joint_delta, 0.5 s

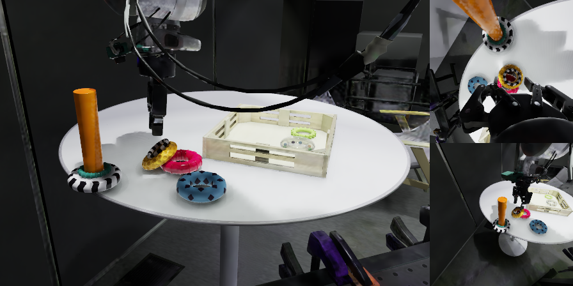R joints 27 40 -7 -95 18 127 105, 598 256 86, -16 11 -98, 98 -7 -17, 74. Camera -159 380 366, 88 -30 -38, -32 -95 1

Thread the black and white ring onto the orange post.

R512513490523489490516501
